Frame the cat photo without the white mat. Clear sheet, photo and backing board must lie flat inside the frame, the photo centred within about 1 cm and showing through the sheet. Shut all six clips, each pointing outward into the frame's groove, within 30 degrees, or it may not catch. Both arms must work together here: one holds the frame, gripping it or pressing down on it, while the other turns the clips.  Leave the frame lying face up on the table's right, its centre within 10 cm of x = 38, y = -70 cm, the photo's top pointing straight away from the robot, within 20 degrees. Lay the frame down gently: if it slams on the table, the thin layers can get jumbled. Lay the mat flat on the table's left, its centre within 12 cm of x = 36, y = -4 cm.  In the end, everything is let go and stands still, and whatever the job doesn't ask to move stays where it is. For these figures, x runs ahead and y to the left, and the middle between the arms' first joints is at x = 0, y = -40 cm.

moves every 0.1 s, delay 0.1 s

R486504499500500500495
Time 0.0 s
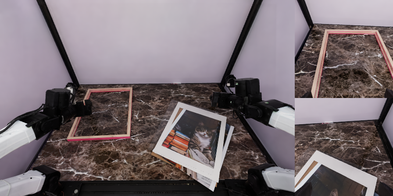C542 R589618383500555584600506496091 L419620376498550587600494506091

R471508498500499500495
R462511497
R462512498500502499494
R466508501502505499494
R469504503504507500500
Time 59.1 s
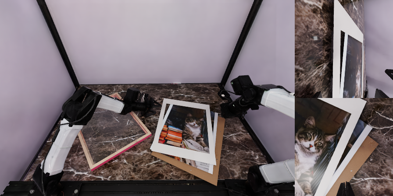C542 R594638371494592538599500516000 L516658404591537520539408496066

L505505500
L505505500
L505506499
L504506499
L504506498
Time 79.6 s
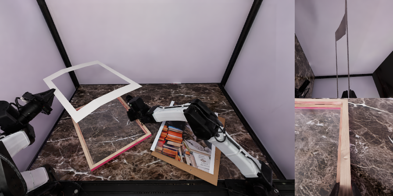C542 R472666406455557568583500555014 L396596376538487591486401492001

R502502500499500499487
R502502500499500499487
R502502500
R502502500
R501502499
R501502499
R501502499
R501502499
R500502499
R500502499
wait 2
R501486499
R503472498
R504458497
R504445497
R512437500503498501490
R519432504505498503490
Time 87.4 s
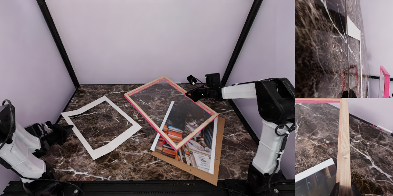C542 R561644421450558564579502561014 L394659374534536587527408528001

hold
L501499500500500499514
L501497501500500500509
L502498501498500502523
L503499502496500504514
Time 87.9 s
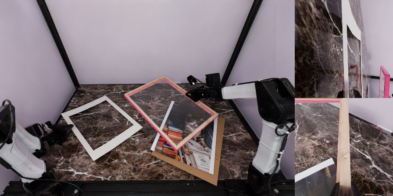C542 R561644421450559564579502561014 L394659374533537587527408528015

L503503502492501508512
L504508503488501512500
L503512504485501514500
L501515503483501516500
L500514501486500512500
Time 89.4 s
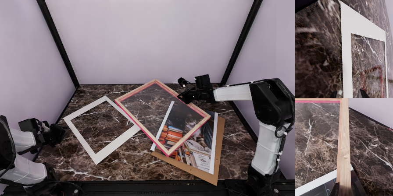C542 R544645416449560561577500564014 L388660368519560577547425547027

R458502504501503502490 L508458505500504497500
R459503504501503503490 L511457505499504496500
R457502502501502503490 L513456504499503496500
R456501502502502503490 L516459503497503495500
R458500504502503503490 L517462502496502494500
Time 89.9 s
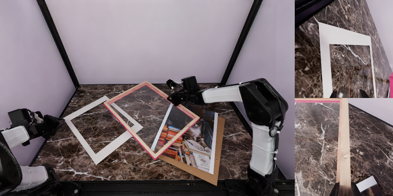C542 R528646414448561560576500566014 L388644371520558579550425543027

R456500503502503503490 L515459503496501494500
R456500503501503503490 L513458502496500495500
R458501503501503502490 L512460502496500496500
R458503501500503502490 L511459502496500496500
R457505499500503502490 L511458502496499496500
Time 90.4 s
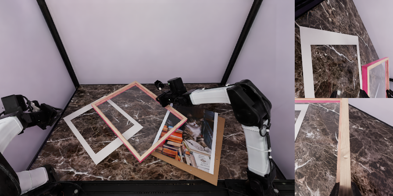C542 R511646412446559560574499567014 L391628373522558579549424542027

R459506499499503502490 L511459502496499496500
R458506499499503501490 L510472500500509510500
R457505499500503501490 L508487498504519523500
R460504500500503501490 L506498497506525531500
R458505498500503502490 L506498498509531538500
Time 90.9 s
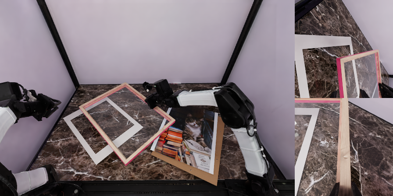C542 R494647410446559560573499568014 L393619374522559578564431535027

R458506498499503501490 L505496500512534543500
R459506498499503501490 L505495500512534543500
R458507498500503501490 L504495501513536545500
R458508497500503501490 L505495501514538547500
R462508498500503501490 L505494501513535544500
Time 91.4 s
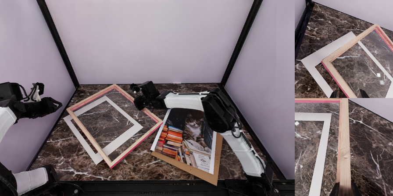C542 R477648407445559559572498569014 L393619374522560577595470496027

R468517498499503501490 L505494501514539549500
R475525499499503501490 L505494501516544554500
R485530501499503501490 L505494501512535543500
R492532503500504501490 L505494501508524528500
R497521504500504502490 L505494501504513514500
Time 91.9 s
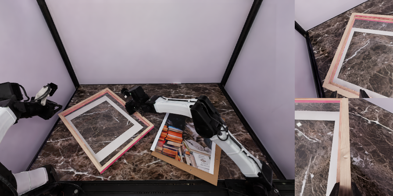C542 R468657405445562557571499570014 L393620373522560577587523456027

R496515506502504504490 L505493502502507506500
R495512505502503505490 L505493502501504502500
R495515505502503505490 L505493502
R496517504502503504490 L504494502
R497520503501503503490 L504497501
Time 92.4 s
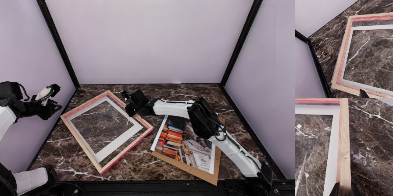C542 R468659406445561558572499569014 L394618374523560577583530452027

R498520502501502503490 L502499500
R498519502501502503490
R498519502501502503490
R497518503502503503490
R497518503502502503490
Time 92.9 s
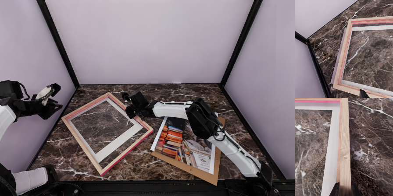C542 R468663406445561558572499569014 L394618374523561576582529451027

R498517503502502502490
R499517502
R499515502
R500515502
R500515502
R500515502
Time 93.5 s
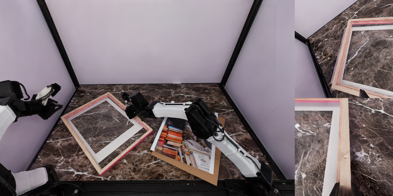C542 R467663406444560558572501569014 L394618374524561576582529451027

R500514502
R500513502
R500510502
R500505501
R502503500
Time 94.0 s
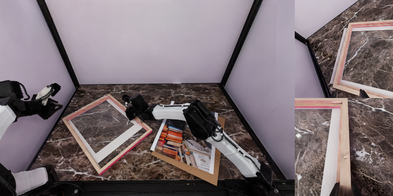C542 R467666407444558559573501568014 L394618374524560576583528451027

R502503500
R502503499
R502503499
R502503499
R502503499
R502503499
R502503499
R502503499
R502503499
R502503499
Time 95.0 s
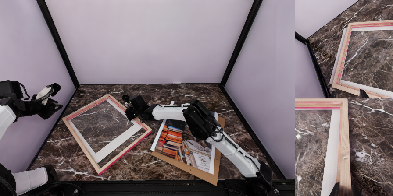C542 R466666406444557560573501568014 L394618374524560576583528451027

R503503500
R503503500
R502503500
R502503500499500499516
R502503500499500499517
R502503500499500499515
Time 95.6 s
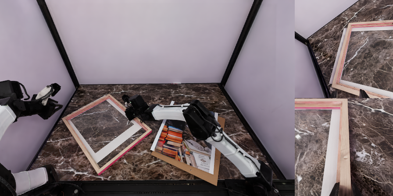C542 R467666407445557561574500567028 L394618374524560576583528451027

R501503499
R501503499
R501502498
R500502498
R500487498
R500472498
R500465498
R499451497 L513500502501507505509
R499437498 L525500504502513509509
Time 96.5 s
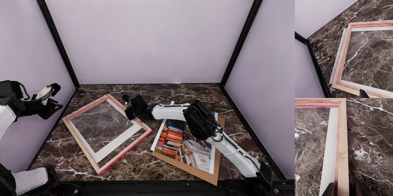C542 R468666406447561559574499567029 L394618374524560576582528451030

R497436500501499503500 L524500504502513509506
R495432502503499505500 L526500504503515511507
R493429503505499507500 L525500505504515514507
R507437498503501507500 L528501506505517515511
R521443493502503506500 L528502506505517514508
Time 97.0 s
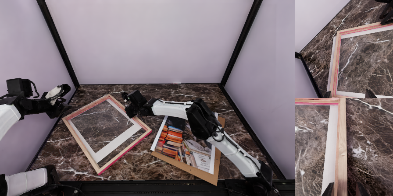C542 R469661405450566557574498567029 L408617375536560571566537435045

R533448489501505506500 L521502506505515513505
R535450489501506507495 L520503506505514512507
R535453494502508509495 L523502507505515512506
R536458498502509508500 L524502506505515512500
R539461500502510508500 L524502507506515511506
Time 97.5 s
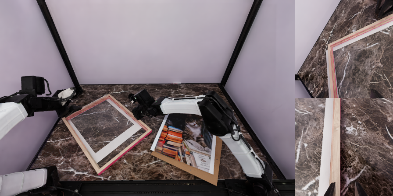C542 R484658395456572553576499565025 L419618376545561565547546425055

R540463500502510508500 L523503507506515511506
R540463499502510507500 L523504507506515510500
R539463498502510507494 L524504507506515509500
R539464498502511507494 L525504507507515509500
R539467497502511506500 L526504506507515508500
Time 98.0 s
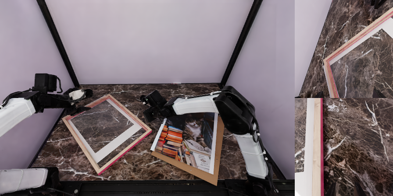C542 R501657389462577552581500559020 L430619378553561559527553420061

R541470497501511506500 L527505507508516508507
R541473497501510505500 L528505507508517507507
R542475496501510505500 L528505507508517506500
R543477495500510504494 L529505506508517505500
R543479493499510503494 L531505505509518504500
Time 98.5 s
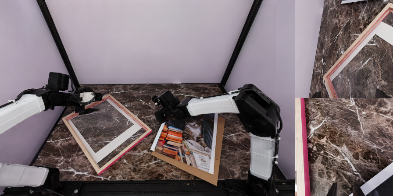C542 R517655384468579552586501551018 L441622380560562551507559420067

R543481492499510502500 L532505505509519503500
R544484491498510502500 L533505505509519502500
R546486489498510501500 L534505505509519501500
R546488489498510501500 L534505504509519501500
R546488488498509501495 L534506503510520500500
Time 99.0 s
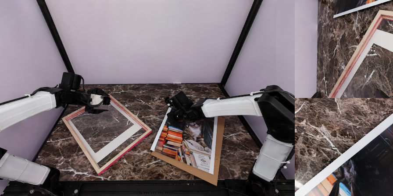C542 R534654379475583550590502543015 L452625382569559542490565425067

R546489488497509501495 L534506503510520500500
R545490488497509501500 L534506503510519499500
R544492487496508501500 L535505502510519499500
R544494484496508500500 L536505502510519498500
R543495483495507500500 L535505502510519498500
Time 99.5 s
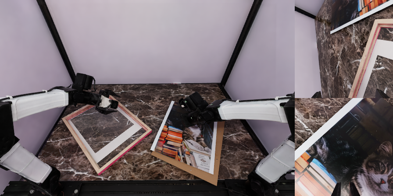C542 R552654374483586548594501533010 L464628384577556531475571435067

R543496482495507500500 L535507502511519498500
R543496482495507500500 L535507501511519498500
R542498482495506500500 L535507500511519497500
R542498481495505500495 L535507500511519497500
R542499481495504499495 L535507500511519496500
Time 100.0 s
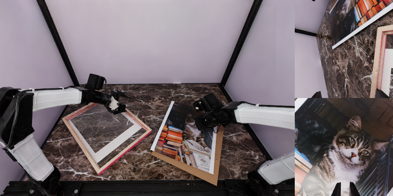C542 R569654367490589544597500522007 L477631386584551520465578449067

R541499480494504499500 L534507500511518496500
R538507481495503499496 L539509500513520495500
R535514482495503499500 L543510500514521495500
R523514485496501500500 L534508498512517496500
R511516492 L535509498512517495500
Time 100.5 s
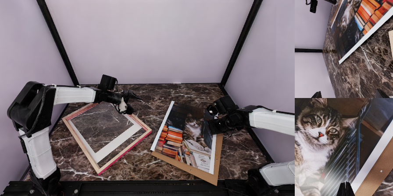C542 R585658361497593538599498514000 L491635388589544508460586468067

R501516499 L536509498513518494500
R498513502502498502500 L532506499512515495500
R498515506503499502500 L535511497509515495500
R497516508504499503500 L536512496507515495500
R497513508504500503500 L531508498506512495500
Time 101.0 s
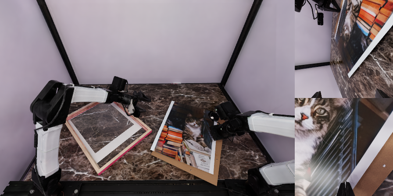C542 R586665358497594535599497516000 L503638390592538498462591486067

R497507508504500503500 L534512498504512495500
R498504505502500502500 L535514496503512495500
R499504501 L531510498502510495500
R500504499 L529521496503508497500
R500504498 L525530494502505499500
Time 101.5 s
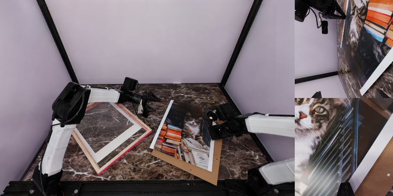C542 R585666361496592539599498516000 L516642392594533489466594495067

R500504497 L522528496503504500500
R501504497 L517531496502503500500
R501504497 L512529497
R501504496 L508526499503500500500
R501504495 L506521500
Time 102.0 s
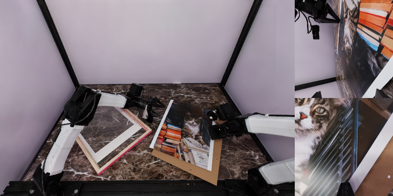C542 R585666362495592540599499516000 L522652391594532486467595498067

R501504495 L505519498
R501504495 L504518497
R501504495 L503519497
R501504495 L502522497
R501504495 L501523496
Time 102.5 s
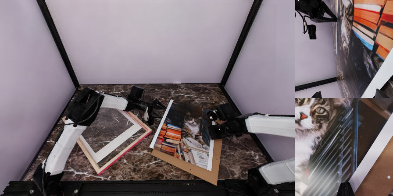C542 R585666362495591540599499516000 L523655392594530487469595500067

R501504495 L501523496
R501504495 L501522496
R501504495 L501519495499500503500
R501504495 L500517495499500503500
R501504495 L500514495499500503500
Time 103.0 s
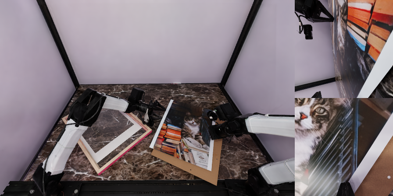C542 R585666362495591540599499516000 L523658392594531487469595500067

R501504495 L500513495
R501504495 L500513495
R501504495 L500513495
R501504495 L500512495
R501504495 L500511496
R501504495 L499509497
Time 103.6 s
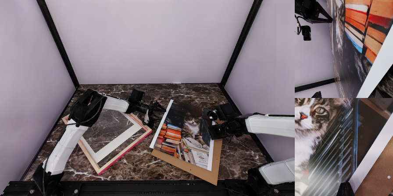C542 R585666362495591540599499516000 L523659391594531486469595501067

R501504495 L498507498
R501504495 L497506499
R501504495 L498505499
R501504495 L498505499
R501504495 L498505499
R501504495 L498505499
R501504495 L498505499
R501504495 L498505499
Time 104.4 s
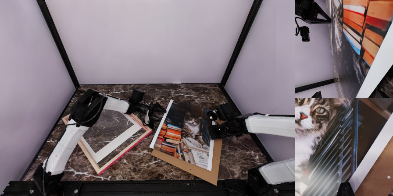C542 R585666362495591540599499516000 L523660391594531486468595501067

R501504495 L498505499
R501504495 L498505499
R501504495 L498505499
R501504495 L498504499
R500494498502500501500 L498496499
R499484502506500503500 L498487499
R498474505510500504500 L498479499
R497464510514500505500 L498470500
R495449516520500506500 L499458500
R495441517524500507500 L501447501
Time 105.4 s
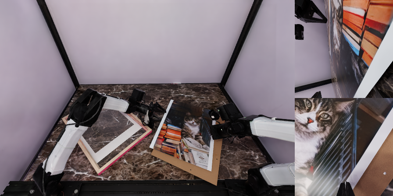C542 R584660362491587548599501516000 L522660390593535486464593497067

R496445513522500506500 L502441503503500497500
R497454510518500505500 L505437505506501494500
R498479506504500501500 L503451512507501492500
R499498503492500497500 L501467517508500491500
R499509501484500495500 L502481517508500491500
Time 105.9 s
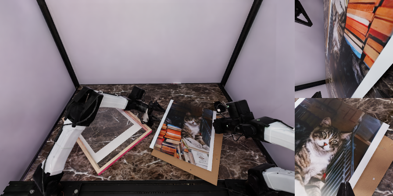C542 R584650363488580558599503516000 L521657388591539484459591491067

R499506505483500494500 L503493515508501491500
R499509506486500495500 L503504514508501491500
R498508507491500497500 L502512513507501492500
R498504507495500498500 L502504511506501492500
R498502509 L500504509504500495500
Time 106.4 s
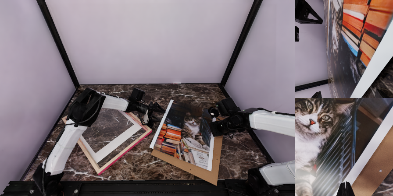C542 R585662361495594535599499516000 L522660390593535485464593496067

R497498513504500501500 L499504508503499497500
R496498515506500502500 L498504508
R496497515507500502500 L498504508
R496498513506500502500 L498504508
R496498513506500501500 L498504508
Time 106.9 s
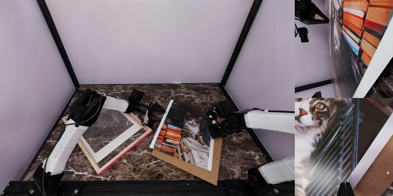C542 R585665360496594533599499516000 L522660390593533485466594498067

R496498514506500501500 L498504507
R497499513506500501500 L498504507
R497501510505500501500 L498504506
R498504507504500501500 L498503505
R499504505 L498503505
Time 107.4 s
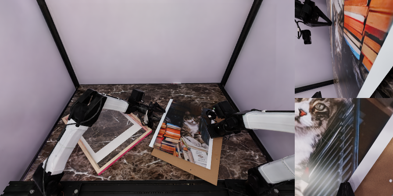C542 R584666363494593537599500516000 L522660391594531485469595500067

R500504502 L498503504
R501504499 L498503505
R502504497 L498503504
R502504497 L498503504
R502504496 L498503502
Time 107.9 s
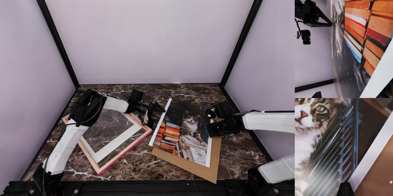C542 R584666365493591540599500516000 L522660391594531485468595499067

R502504496 L498503502
R502504496 L498503502
R502504496 L498503502
R502504496 L499502501
R502504496 L499502501
R502504496 L499502501
R502504496 L499502501
R502504496 L499502501
R502504496 L499502501
R502504496 L499502501
R502504496 L499502501
R502504496 L499502500
R500483502506500501500 L499485500
R498463509514500504500 L499468500
R497446512520500506500 L499456500
R495431518526500508500 L499445499
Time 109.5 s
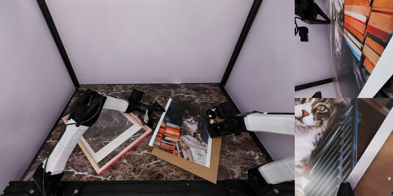C542 R584662365492589545599501516000 L521660393593535488465593497067

R495438517524500507500 L501440497501503497500
R497451512518501505500 L505435494503505494500
R498477508504501501500 L505447495505506491500
R498494506494500498500 L504459498506507489500
R498504505487500496500 L506470498507507487500
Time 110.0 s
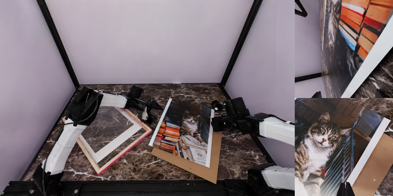C542 R583652366488583555599503517000 L518660395590542491457589488067

R497504508485500495500 L507481496507508487500
R497506510488500496500 L510492492508509487500
R497509510491501497500 L513501487506509488500
R497504509497501498500 L512503485505509490500
R497500511 L510503483502508493500
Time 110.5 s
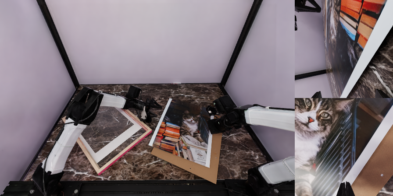C542 R584663364495594533599499517000 L517660399593536493464593494067

R495495515506500502500 L509503481500508495500
R494497516507500502500 L508503481499507497500
R495497515507500502500 L508503480498507497500
R496498514506501502500 L507503480498507498500
R495496514507500502500 L507503480498507498500
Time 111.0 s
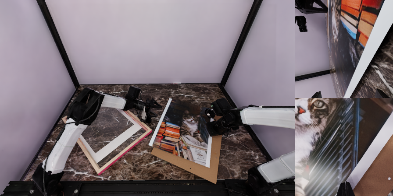C542 R584666364496595532599499517000 L518660399594534493465594496067

R495496515507500502500 L507503480498507498500
R496499513506501502500 L507503480498507498500
R497502511505501501500 L507503480498507498500
R498504508504501501500 L507503480498507498500
R499503504 L508503480498507498500
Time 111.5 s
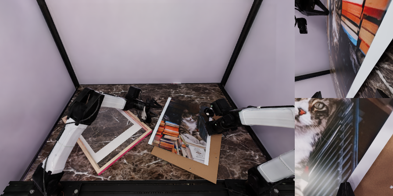C542 R583666368494592538599500517000 L518660399594534493465594496067

R500503501 L508503480498507498500
R501504499 L507503480498507498500
R501504498 L507503480498507498500
R501504497 L508503480498507498500
R501504497 L507503480498507498500
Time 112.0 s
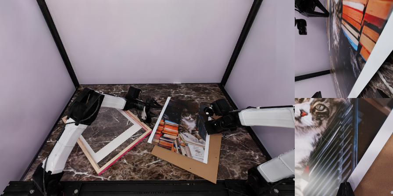C542 R582666369493591540599500517000 L518660399594534493465594496067

R501504496 L507503480498507498500
R501504496 L507503480498507498500
R501504496 L507503480498507498500
R501504496 L507503480498507498500
R501504496 L507503480498507498500
R501504496 L507503480498507498500
R501504496 L507503480498507498500
R500500500500500500500 L500500500500500500500
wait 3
R500501500 L506500496501502499500
R500502500 L510501494501503499500
R500502500 L514501491501504498500
R500502499 L516501488501505498500
R500502499 L517502484500506498500
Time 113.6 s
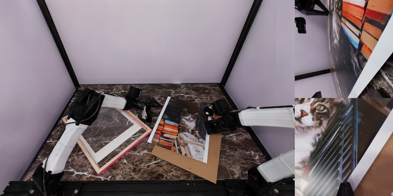C542 R582666369493591541599500516000 L518660401594534494466594497067

R501502498 L515502483500506498500
R501502498 L516502481500507498500
R501502498 L518502478499508498500
R501502498 L520502477499508498500
R501502498 L521503475499509498500
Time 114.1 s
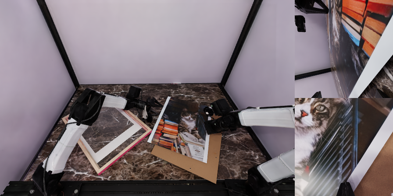C542 R582666369493591541599500516000 L519660402594534495466594499067

R501502498 L520502474499509498500
R501502498 L519503473498509498500
R501502498 L517503473498509498500
R501502498 L517503472498509498500
R501502498 L517503472498509498500
R501502498 L517503472498509498500
R501502498 L517503472498509498500
R501502498 L517503472498509498500
R501502498 L516502472498509498500
R501502498 L516503472497509498500
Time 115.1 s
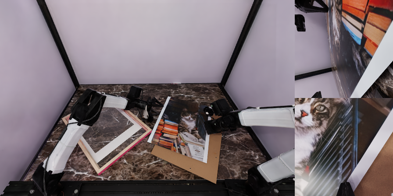C542 R582666369493591541599500516000 L520660403594534496466594500067

R501502498 L516503472497509498500
R501502498 L516503472497509498500
R501502498 L516503472497509498500
R500500500500500500500 L500500500500500500500
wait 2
L503500496
R502500499 L505500495499502500500
R504501498 L507500494497504499500
R506501497 L508500493496505499500
R508501496 L509500491495507498500
R510502494 L510500487494508498500
R511502493 L510500484493509497500
R511502493 L509500483494508498500
